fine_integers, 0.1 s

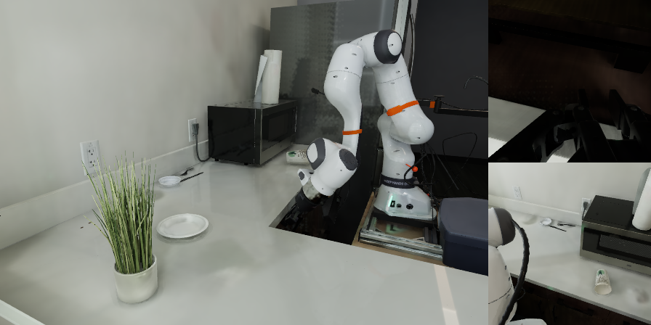R 320 361 -52, 59 -17 -79, -6 97 -25, 26. Camera -31 1297 447, 47 -84 -27, -87 -49 0
32019,36134,-5220,-1771,24970,-2931,2624

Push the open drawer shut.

30855,35811,-4158,-1769,24958,-2942,12
